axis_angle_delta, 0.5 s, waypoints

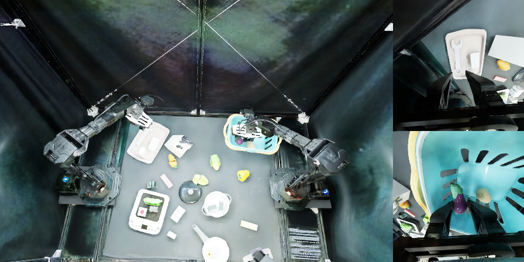R 224 -219 90, 1 22 -97, -1 -97 -22, 33. L 271 282 127, 0 0 -100, -48 -88 0, 32. Camera -242 4 1248, 41 0 -91, 1 -100 1

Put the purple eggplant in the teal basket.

right position: 0.3 -0.3 -1.2; rotation: -0.64 0.12 -0.76 0.5; gripper: 0.0
left position: 0.0 0.0 0.0; rotation: -0.08 -0.55 0.83 0.1; gripper: 3.2
